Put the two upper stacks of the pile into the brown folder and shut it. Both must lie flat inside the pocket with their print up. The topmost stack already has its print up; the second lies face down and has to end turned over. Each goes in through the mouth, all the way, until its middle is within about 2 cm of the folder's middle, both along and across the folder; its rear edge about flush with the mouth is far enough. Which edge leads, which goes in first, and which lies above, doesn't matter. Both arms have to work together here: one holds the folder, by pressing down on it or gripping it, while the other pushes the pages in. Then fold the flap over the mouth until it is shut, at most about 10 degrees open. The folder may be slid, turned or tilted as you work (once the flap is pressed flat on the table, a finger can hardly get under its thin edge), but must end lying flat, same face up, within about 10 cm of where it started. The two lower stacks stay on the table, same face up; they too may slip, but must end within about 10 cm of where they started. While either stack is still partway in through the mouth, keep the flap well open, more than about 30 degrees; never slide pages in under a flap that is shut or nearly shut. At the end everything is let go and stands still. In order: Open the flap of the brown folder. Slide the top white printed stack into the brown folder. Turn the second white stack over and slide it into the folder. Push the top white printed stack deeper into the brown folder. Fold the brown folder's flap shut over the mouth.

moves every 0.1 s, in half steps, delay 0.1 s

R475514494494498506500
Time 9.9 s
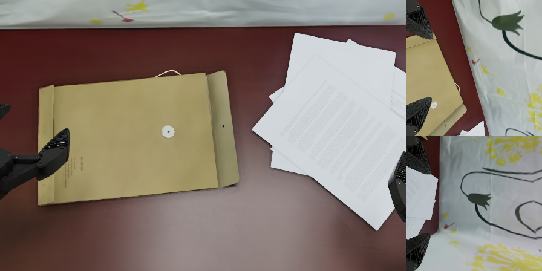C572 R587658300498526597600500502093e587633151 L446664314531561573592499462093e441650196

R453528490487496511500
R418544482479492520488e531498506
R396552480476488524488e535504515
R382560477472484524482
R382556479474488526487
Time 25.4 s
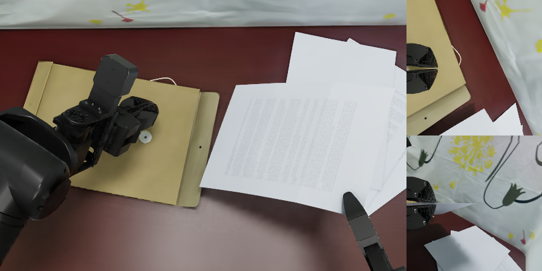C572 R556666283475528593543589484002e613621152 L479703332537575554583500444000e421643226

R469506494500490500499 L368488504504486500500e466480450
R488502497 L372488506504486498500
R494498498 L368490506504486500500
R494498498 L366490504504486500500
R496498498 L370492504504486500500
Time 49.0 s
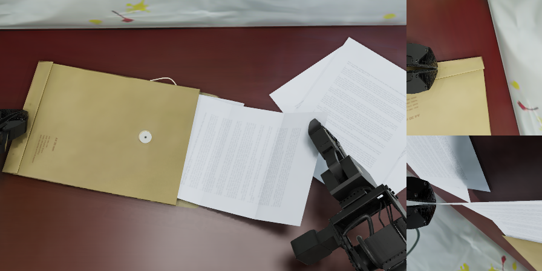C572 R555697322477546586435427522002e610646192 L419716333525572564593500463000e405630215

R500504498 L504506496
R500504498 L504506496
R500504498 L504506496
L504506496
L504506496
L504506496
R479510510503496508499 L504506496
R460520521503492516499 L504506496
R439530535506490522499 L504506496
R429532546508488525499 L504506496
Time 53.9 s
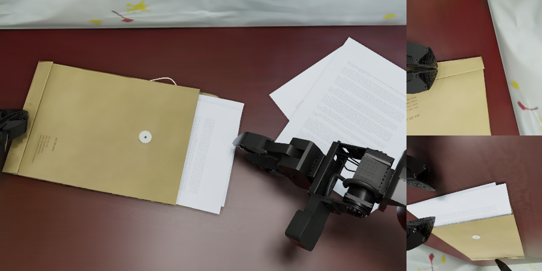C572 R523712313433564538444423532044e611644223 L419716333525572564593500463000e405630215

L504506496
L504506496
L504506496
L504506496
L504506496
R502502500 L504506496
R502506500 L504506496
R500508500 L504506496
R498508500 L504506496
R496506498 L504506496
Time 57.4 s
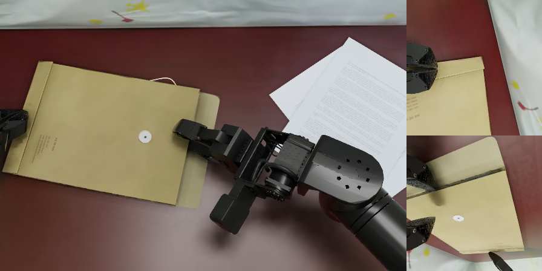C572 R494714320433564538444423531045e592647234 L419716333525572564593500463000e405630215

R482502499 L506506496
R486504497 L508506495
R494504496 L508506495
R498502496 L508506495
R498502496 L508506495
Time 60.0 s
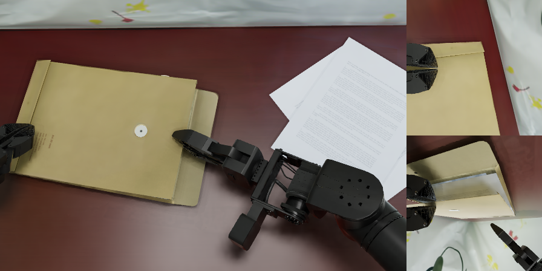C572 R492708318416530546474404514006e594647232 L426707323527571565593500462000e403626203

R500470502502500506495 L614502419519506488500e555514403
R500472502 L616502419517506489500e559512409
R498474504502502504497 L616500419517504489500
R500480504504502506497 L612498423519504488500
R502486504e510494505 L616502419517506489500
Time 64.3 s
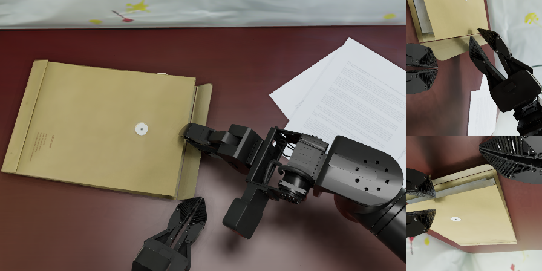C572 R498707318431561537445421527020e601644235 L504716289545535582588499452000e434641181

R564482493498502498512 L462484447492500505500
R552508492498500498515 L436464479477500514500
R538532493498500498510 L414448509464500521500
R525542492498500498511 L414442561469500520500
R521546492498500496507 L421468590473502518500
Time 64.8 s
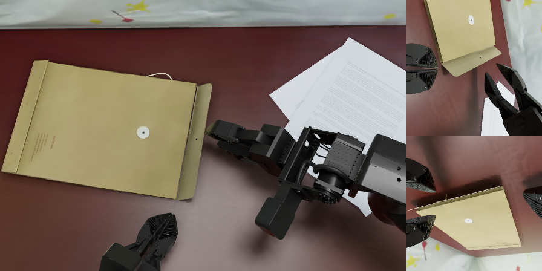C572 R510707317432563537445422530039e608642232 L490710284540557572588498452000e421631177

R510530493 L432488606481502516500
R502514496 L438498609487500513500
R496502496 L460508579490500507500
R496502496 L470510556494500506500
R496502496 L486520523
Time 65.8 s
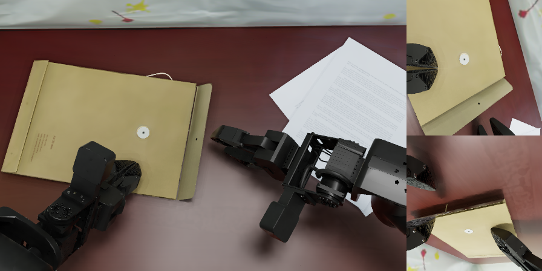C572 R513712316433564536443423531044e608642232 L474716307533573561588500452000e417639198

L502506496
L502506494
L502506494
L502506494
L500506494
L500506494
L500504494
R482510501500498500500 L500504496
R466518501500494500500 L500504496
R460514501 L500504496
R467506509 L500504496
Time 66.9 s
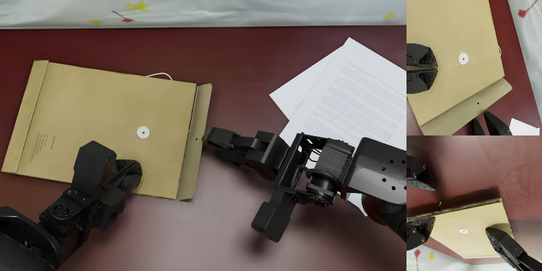C572 R508714316432564535443423529044e605643233 L474716307533572561588500452000e418639198

R469496508 L500504496
R473490508 L500504496
R476480506 L500504496
R476472506 L500504496
R472468506 L500504496
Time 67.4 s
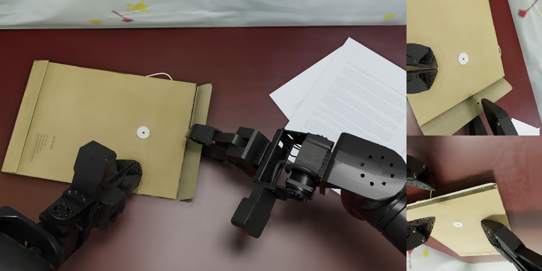C572 R500712317432565534442424529044e600644236 L474716307533572561588500452000e418639198

R471466510 L500504496
R465474511 L500504496
R461480511 L500504496
R463498509 L500504496
R467514509 L500504496
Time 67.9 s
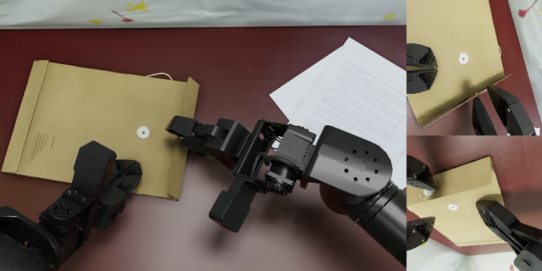C572 R491706318432564535443423529044e595644238 L474716307533572561588500452000e418639198

R476524506 L500504496
R482524505 L500504496
R494524504 L500504496
R498518504e499492514 L500504496
R502512504e505492512 L500504496
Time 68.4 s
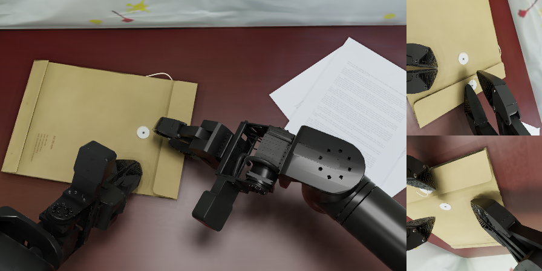C572 R486711319431564534443423529044e590644240 L474716307533572561588500452000e417639198

R504506502 L500504496
R506504502 L500504496
R506504502 L500504496
R506504502 L500504496
R506504502 L500504496
R506504502 L500504496
R504504502 L500504496
R504504500 L500504496
R504504500 L500504496
R504504500 L500504496
R506484500 L497484492
R508464499 L495464490
R513442487500500504500 L479440488502500500540
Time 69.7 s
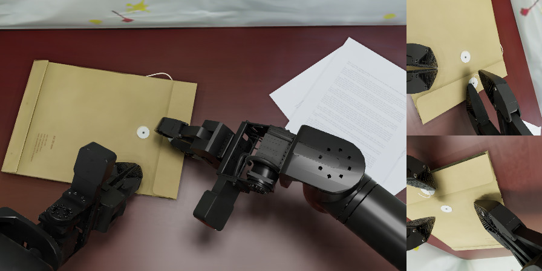C572 R487710319433565534442424529044e592643240 L474715305533574559588499452000e417638197

R518430475503500508500 L463426489504500500540
R533430459505500510500 L446424476502500502538
R538424449505498512500 L436420471504500502520
R531440457503498508500 L444434476504500502508
R520454470502500506500 L459450485e495470462
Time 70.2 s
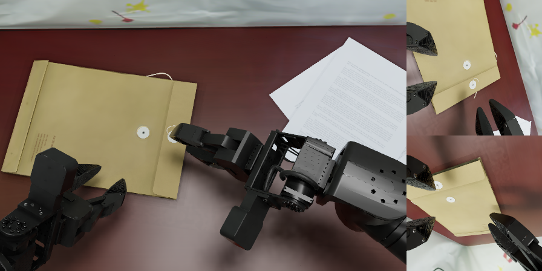C572 R495696312429561536445421528044e604643233 L466700299534574559587498452043e411629189

R505472484 L480470496e502490480
R498488494 L492486505
R496492500 L498492506
R496492500 L498492506
R496492500 L498492506
R494492500 L498492506
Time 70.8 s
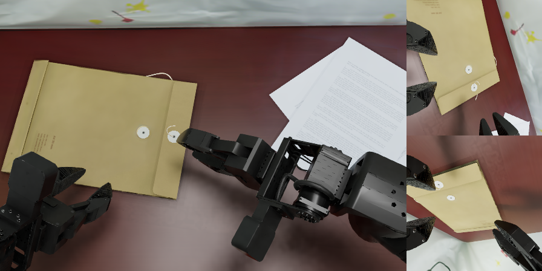C572 R498691308428560536447420527044e609642229 L460695296533574559588499452044e410626184

R496494500 L500494506
R496494500 L500496504
R496496500
R496498498
hold
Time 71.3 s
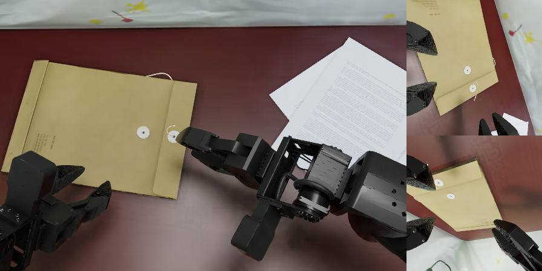C572 R497690308428559536447419527044e609643229 L460694296533573559588499452044e410626184

hold
hold
hold
hold
hold
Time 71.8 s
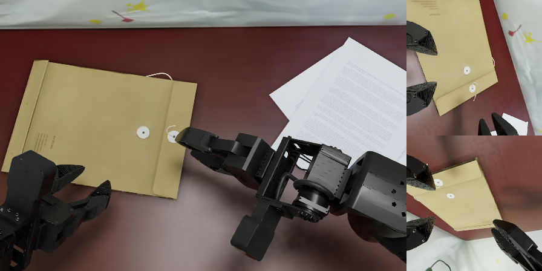C572 R497690308428559536447419527044e609643229 L460694297533573560588499452044e410626184

hold
hold
hold
hold
hold
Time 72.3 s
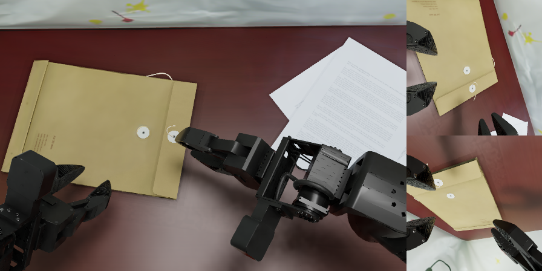C572 R497690308428559536447419527044e609643229 L460694297533573560588499452044e410626184

hold
hold
hold
hold
hold
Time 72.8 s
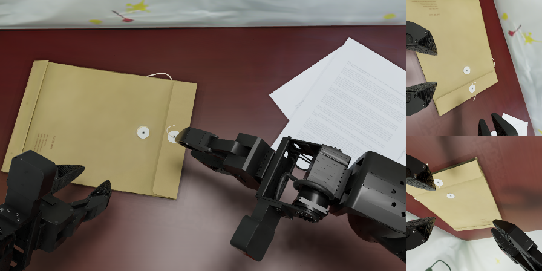C572 R497690308428559536447419527044e609643229 L460694297533573560588499452044e410626184

done
